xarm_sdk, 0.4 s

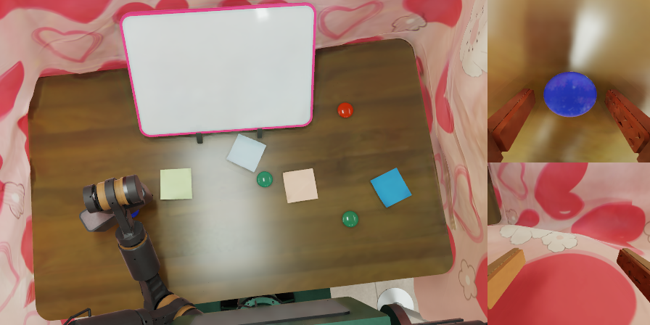R 386 -391 511, 94 0 -35, 35 4 93, 72. L 310 286 12, 0 0 -100, 47 -89 0, 54. Camera 199 24 1132, 17 -2 -98, -11 -99 0
right.set_servo_cartesian([386.4, -391.1, 511.4, 110.7, 2.4, 90.8])
right.set_gripper_position(850)
left.set_servo_cartesian([310.0, 286.5, 12.1, 179.8, 0.1, 27.7])
left.set_gripper_position(639)

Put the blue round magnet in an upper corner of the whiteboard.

left.set_servo_cartesian([309.3, 286.8, 12.1, 179.9, 0.1, 27.8])
left.set_gripper_position(409)
